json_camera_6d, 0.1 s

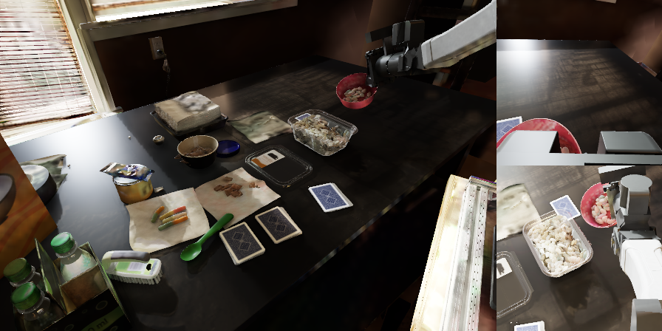R 376 -256 889, -15 -25 96, 95 -32 6, 7. Camera 480, -4 -81 -59
{"arm": {"position": [0.376, -0.256, 0.889], "rotation": [-0.287, -0.915, -0.282, 0.947, -0.316, 0.061], "gripper": 0.007}}

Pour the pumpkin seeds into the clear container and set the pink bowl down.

{"arm": {"position": [0.344, -0.304, 0.842], "rotation": [-0.540, -0.692, -0.478, 0.825, -0.548, -0.139], "gripper": 0.000}}
